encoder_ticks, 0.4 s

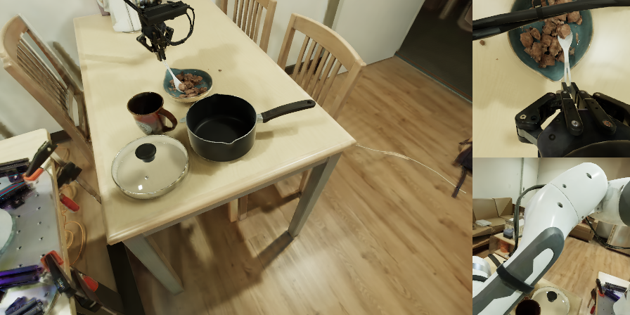R joints 29 48 14 -86 -17 130 -53, 544 448 106, 0 -5 -100, -97 -23 1, 12. Camera 356 -416 584, 31 54 -78, 87 -49 0
2377,2596,2206,1075,1858,3533,1446,12

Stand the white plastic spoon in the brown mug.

2193,2486,2328,874,2001,3678,1287,0
